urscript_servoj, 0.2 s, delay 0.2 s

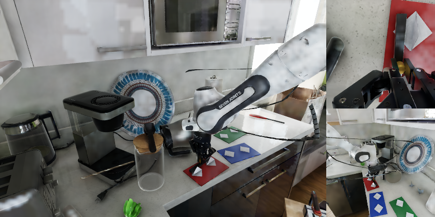R joints -17 4 3 -132 1 136 -88, 502 -132 32, -1 0 -100, -95 30 1, 16. Camera 281 533 576, 49 -78 -38, -85 -52 -3
servoj([-0.3018, 0.0636, 0.0451, -2.3017, 0.0134, 2.3771, -1.5363])
rq_move(208)

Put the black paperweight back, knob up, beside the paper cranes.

servoj([-0.3026, 0.0257, 0.0438, -2.2725, 0.0088, 2.3173, -1.5347])
rq_move(254)
